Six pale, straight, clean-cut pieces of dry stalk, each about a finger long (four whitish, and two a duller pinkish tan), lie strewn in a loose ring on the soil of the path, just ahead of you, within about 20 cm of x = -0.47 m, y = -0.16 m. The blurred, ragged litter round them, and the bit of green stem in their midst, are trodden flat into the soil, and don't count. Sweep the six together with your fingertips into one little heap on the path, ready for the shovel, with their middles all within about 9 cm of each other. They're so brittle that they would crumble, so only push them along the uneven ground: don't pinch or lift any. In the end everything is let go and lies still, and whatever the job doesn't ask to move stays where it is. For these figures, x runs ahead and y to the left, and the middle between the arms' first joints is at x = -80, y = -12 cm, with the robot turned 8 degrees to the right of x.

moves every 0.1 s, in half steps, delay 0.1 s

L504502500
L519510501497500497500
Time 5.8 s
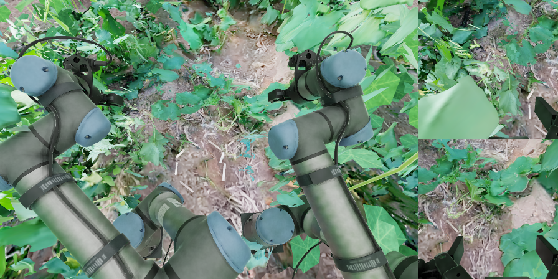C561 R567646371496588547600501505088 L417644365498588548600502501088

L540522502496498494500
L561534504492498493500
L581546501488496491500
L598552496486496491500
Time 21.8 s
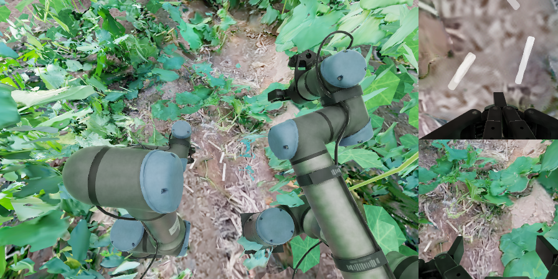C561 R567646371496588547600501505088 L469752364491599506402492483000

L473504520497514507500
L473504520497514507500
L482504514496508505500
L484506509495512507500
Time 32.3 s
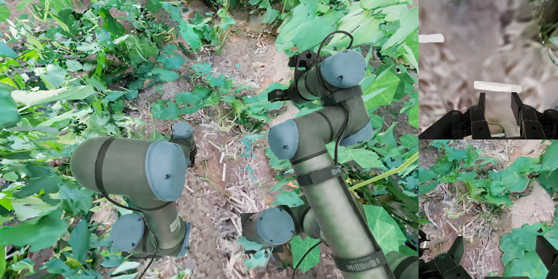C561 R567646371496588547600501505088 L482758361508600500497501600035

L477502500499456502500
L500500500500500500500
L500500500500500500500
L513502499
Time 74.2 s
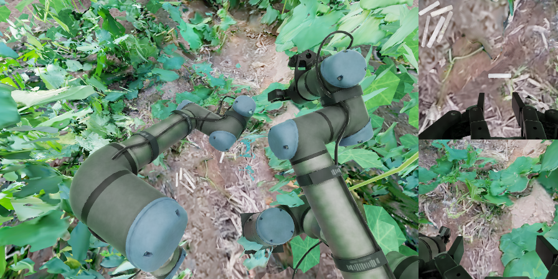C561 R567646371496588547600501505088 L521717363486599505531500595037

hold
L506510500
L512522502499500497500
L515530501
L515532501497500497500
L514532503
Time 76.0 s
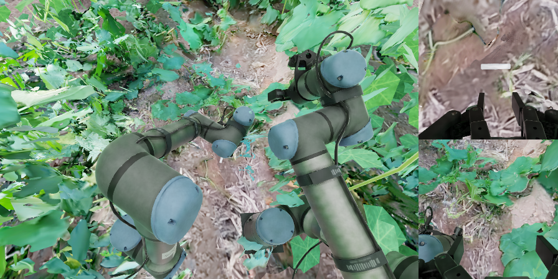C561 R567646371496588547600501505088 L528734364493600504531499595037

L504526501
L504526501
L504528501499500497500
L504536501
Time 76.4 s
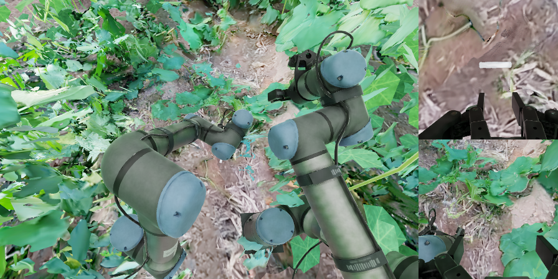C561 R567646371496588547600501505088 L529739365494600504531498595037

L504536500497500497500
L504534501
L502526501
L500526500499500497500
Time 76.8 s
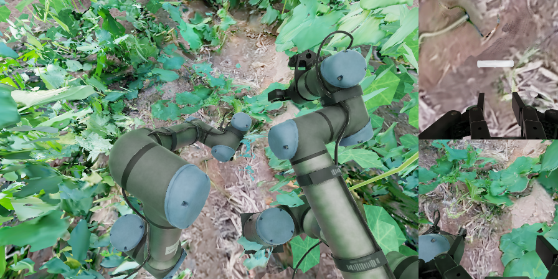C561 R567646371496588547600501505088 L530745365496600503531498595037

L500530500
L500536500500500496500
L499536502
L499536502500500496500
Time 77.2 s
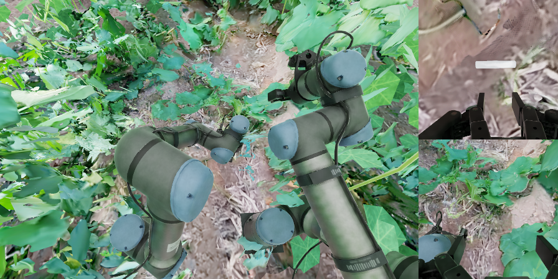C561 R567646371496588547600501505088 L530750365498600503531498595037

L499526502
L500522500498500495500
L500522500498500495500
L497524501
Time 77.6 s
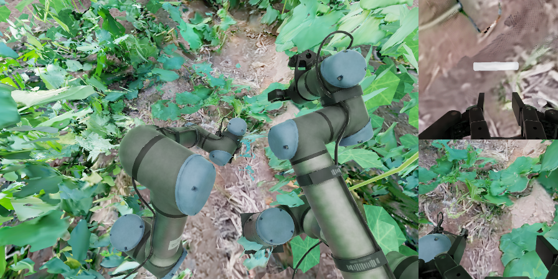C561 R567646371496588547600501505088 L531754365501600503531497595037

L496518500
L491512501
L490510503
L488510504
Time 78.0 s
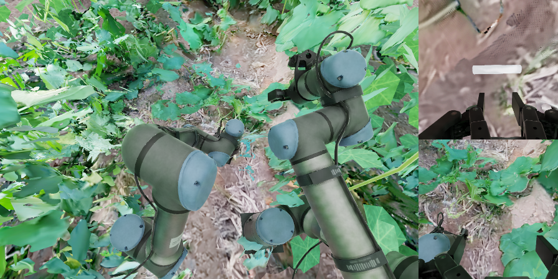C561 R567646371496588547600501505088 L530757365502600502531497595037

L488510504
L489510502
L488508504499500502500
L488506504
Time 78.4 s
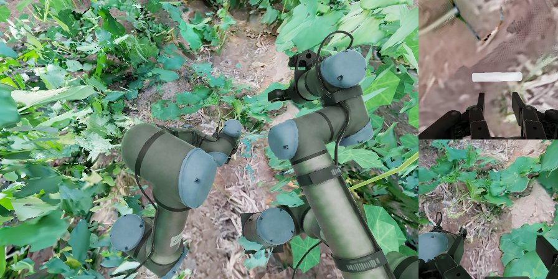C561 R567646371496588547600501505088 L528758366502600502531497595037

L486506503
L486504503
L485502505
L482500508500486500500
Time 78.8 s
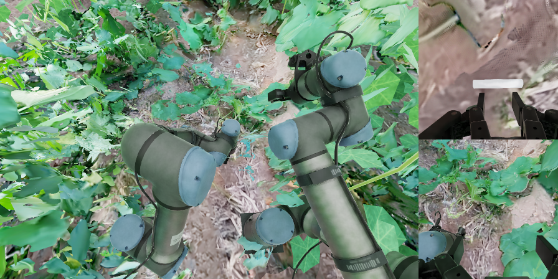C561 R567646371496588547600501505088 L526759366501600502531498595037

L481498510500474500500
L479498509501464498500
L479498509501464498500
L478498507501462496500
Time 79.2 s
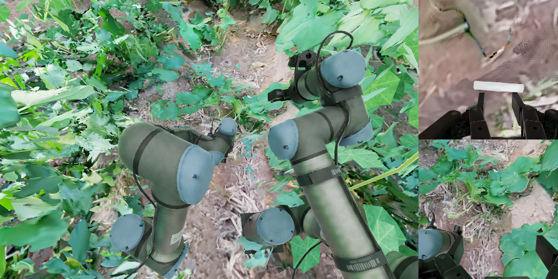C561 R567646371496588547600501505088 L523759368501600502515498599037

L478498507501462496500
L477498504501460496500
L477498504501460496500
L478498502501458496500
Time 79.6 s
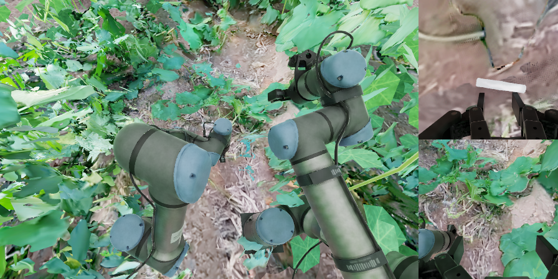C561 R567646371496588547600501505088 L519758369503600504491497600037

L476498502501458496500
L477500500501458496500
L475500497500458496500
L476500495500464496500
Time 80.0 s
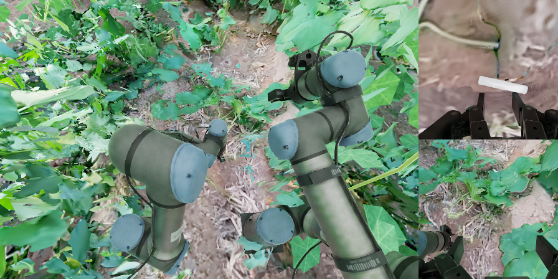C561 R567646371496588547600501505088 L515758369504600506465496594037

L476500491499470497500
L479500492501484498500
L480500490501494498500
L478500490
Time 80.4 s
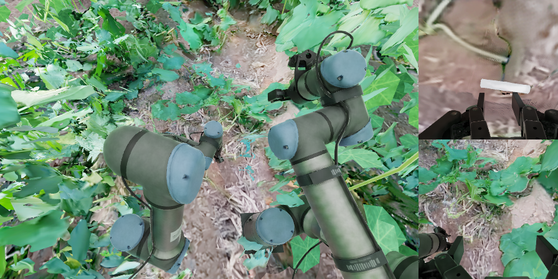C561 R567646371496588547600501505088 L511758367505600506450497587037

L479498488503500497500
L481500489
L483500489
L488500493
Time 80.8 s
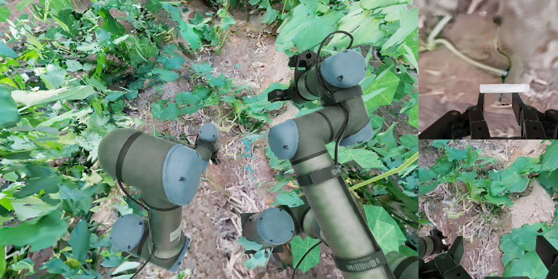C561 R567646371496588547600501505088 L507758365506600508450496587037

L488500493
L487500495
L486500492
L488500493
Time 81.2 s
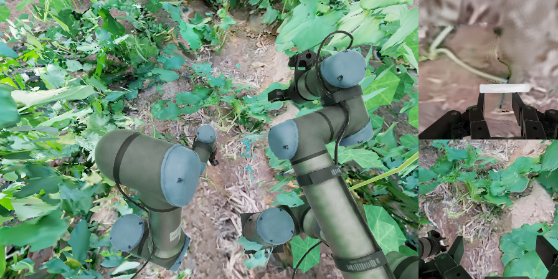C561 R567646371496588547600501505088 L505758364506600508450496587037

L489500494
L489500494
L491500496
L491500496503500499500
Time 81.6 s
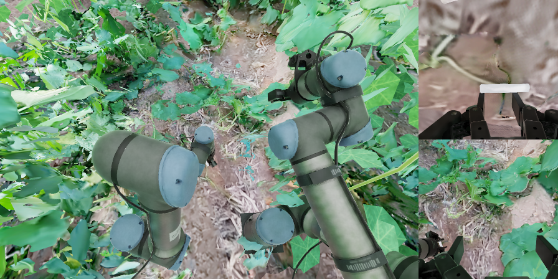C561 R567646371496588547600501505088 L503758362506600508450496587037

L493500497
L493500495
L493500495
L493500497
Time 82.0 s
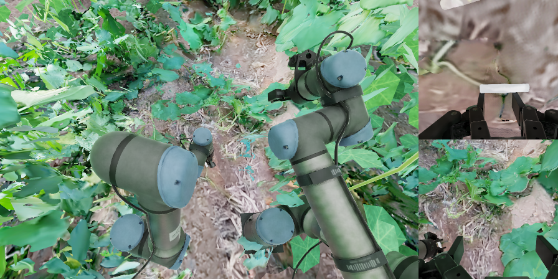C561 R567646371496588547600501505088 L502758362506599509450496587037

L494500498
L496500499
L496500499
L494500498
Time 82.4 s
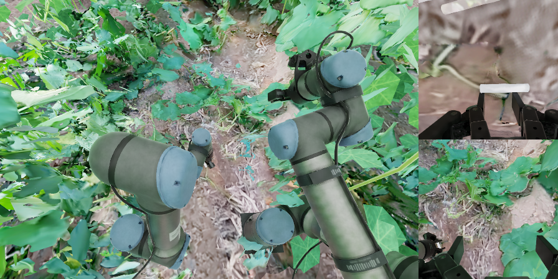C561 R567646371496588547600501505088 L501758361506599509450496587037

L494500498
L494500498
L494500498
L494500498
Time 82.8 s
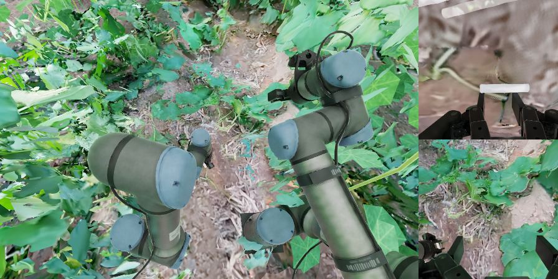C561 R567646371496588547600501505088 L500758361506599509450496587037

L494500498
L494500498
L496500499
hold
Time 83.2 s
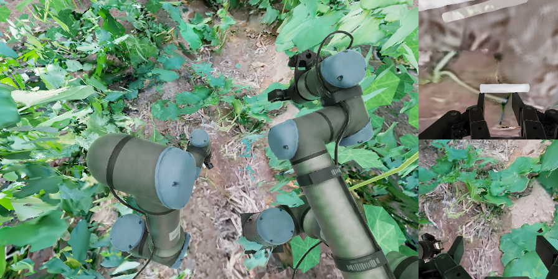C561 R567646371496588547600501505088 L499758360506599509450496587037

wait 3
L492500499500484500500
L482500496501466498500
L478500492500470500500
L478500490500486500500
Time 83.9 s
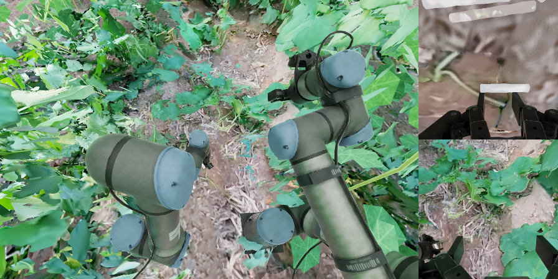C561 R567646371496588547600501505088 L497758359506599510440496580037

L479500488
L479502488
L481500489502500501500
L481500489
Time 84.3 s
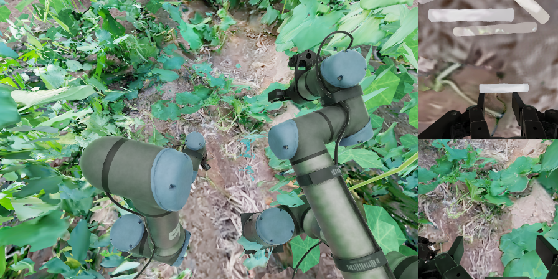C561 R567646371496588547600501505088 L493758357505599510438496578037

L480500486
L480502486
L480502484
L480502484
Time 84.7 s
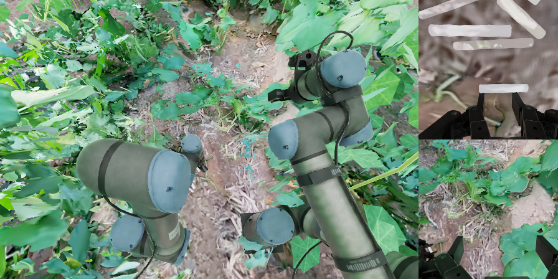C561 R567646371496588547600501505088 L490758355505599511438495578037

L481502482501500503500
L481502482
L481502482
L481502482
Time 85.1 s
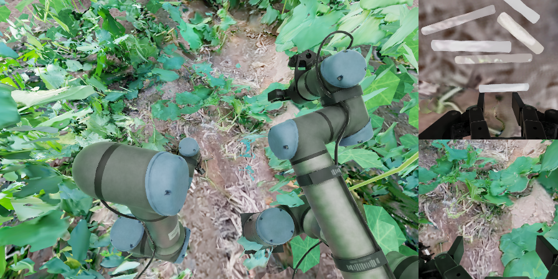C561 R567646371496588547600501505088 L487758352504599512438494578037

L482502485502500501500
L482500485
L485500488503494499500
L486500491501488498500
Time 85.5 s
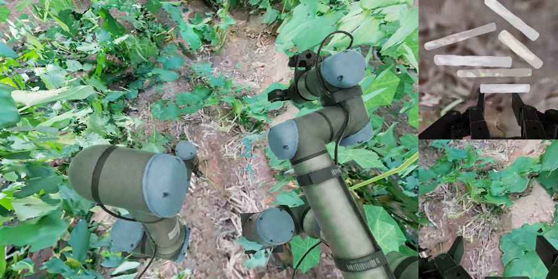C561 R567646371496588547600501505088 L484758350504599512438493578037

L497496497501490498500
L501490503
L508474507
L511462511
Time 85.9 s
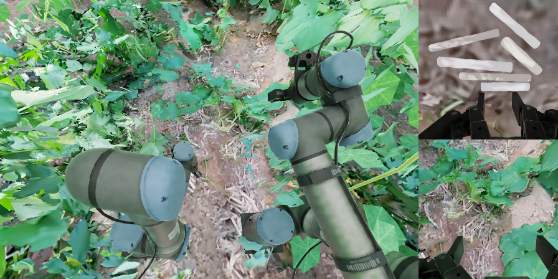C561 R567646371496588547600501505088 L483757349504599513434493575037

L507432503497500503540
L498412493492500504540
L493398489490500503540
L493404489490500503539
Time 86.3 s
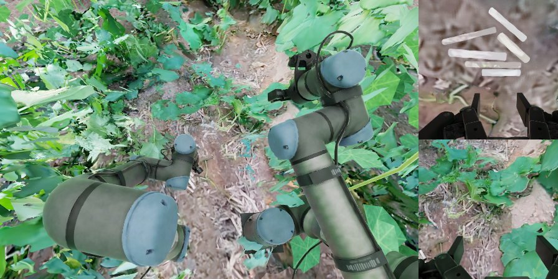C561 R567646371496588547600501505088 L484745349503599510434495575055

L495414492490500503527
L494422493490500505515
L496440494490500505500
L495450496490500505500
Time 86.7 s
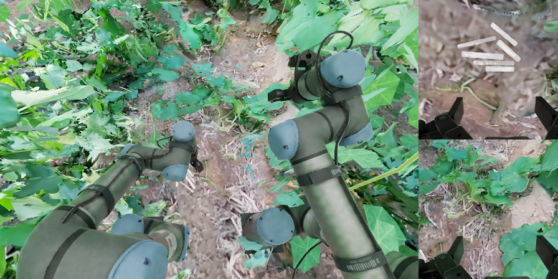C561 R567646371496588547600501505088 L482730347501600503434498575088

L499474497495500502500
L500486500
hold
hold
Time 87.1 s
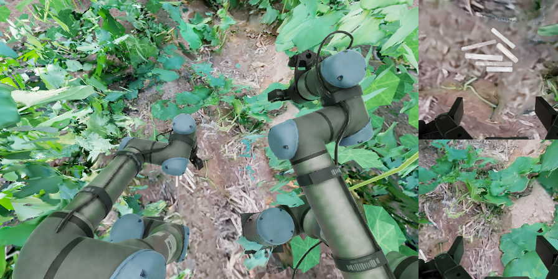C561 R567646371496588547600501505088 L482725347500600500434500575088

hold
hold
hold
hold
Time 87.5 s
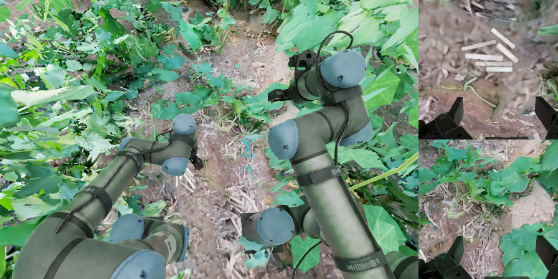C561 R567646371496588547600501505088 L482725347500600500434500575088

hold
hold
hold
hold
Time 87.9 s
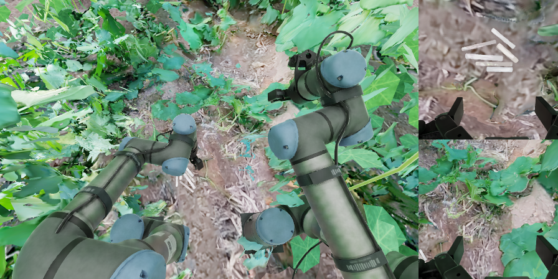C561 R567646371496588547600501505088 L482725347500600500434500575088

hold
hold
hold
hold
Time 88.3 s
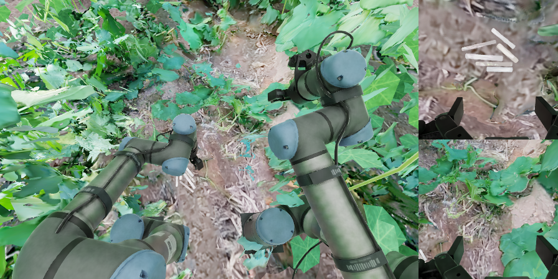C561 R567646371496588547600501505088 L482725347500600500434500575088

done
